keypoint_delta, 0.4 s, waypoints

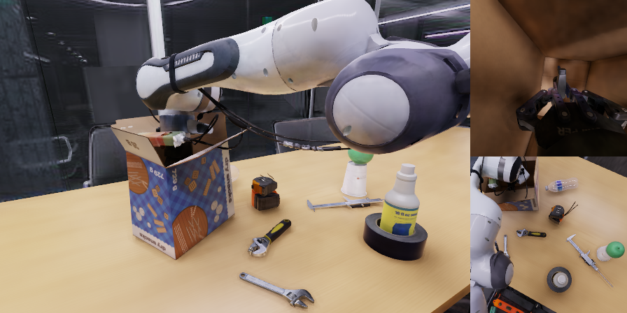R -150 302 583, -1 97 -24, -88 11 46, 25. Camera 400, -1 30 95, 100 2 0

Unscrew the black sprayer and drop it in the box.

R499512503520500495485504512
